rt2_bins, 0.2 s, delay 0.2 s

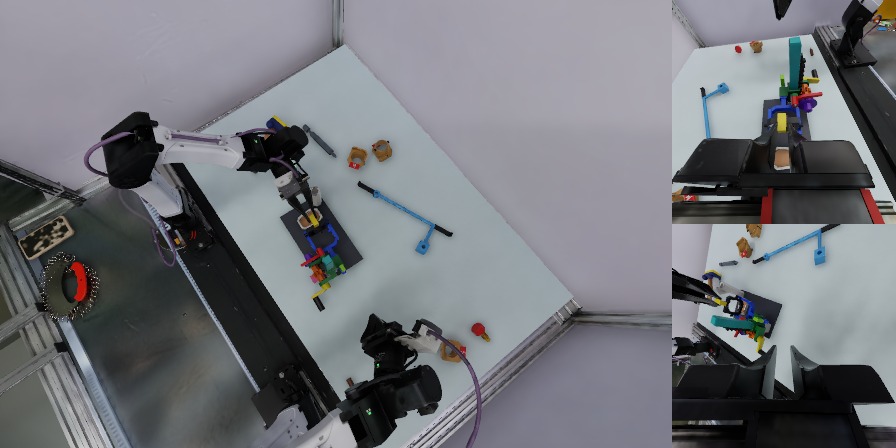R 280 -243 191, 59 57 -57, 35 -82 -46, 22. L 302 64 147, -7 -98 -20, -99 8 -6, 14. Camera 217 -169 955, 15 21 -97, 81 -59 0

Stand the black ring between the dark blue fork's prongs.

0 128 128 128 128 128 128 186 128 128 128 128 128 128 255
